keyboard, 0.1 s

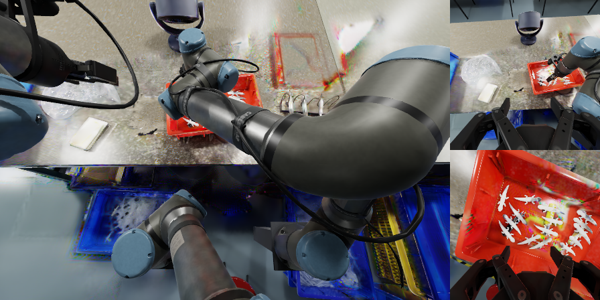R -91 649 454, 0 100 0, 88 0 48, 88. L -297 325 303, 1 86 50, 100 1 -4, 88. Camera 753, 0 93 37, 100 0 0

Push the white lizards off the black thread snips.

R> a11 f7 s2 q6
